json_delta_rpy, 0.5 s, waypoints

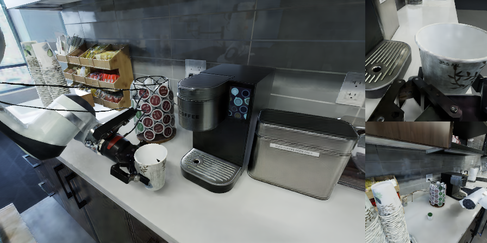R 426 -249 100, 20 -91 -36, -98 -21 -2, 73. Camera 172 -549 463, 70 54 -47, 60 -80 -3

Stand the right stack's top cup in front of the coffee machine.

{"arm": {"position": {"x": -10.6, "y": -33.9, "z": -39.7}, "rotation": {"roll": -4.8, "pitch": 0.2, "yaw": 0.0}}}
